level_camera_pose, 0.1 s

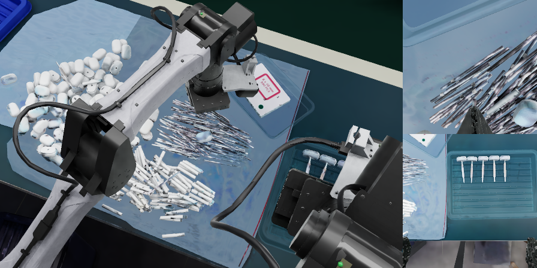R 166 578 157, 19 88 44, 92 -1 -38, 94. L 6 843 434, -2 100 -1, 26 0 -97, 1. Camera 890, 0 91 41, 100 0 0
R541644289519588544592499462094 L501711359498600499526500403001

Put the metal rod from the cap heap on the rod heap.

L506713360503600503519503402000
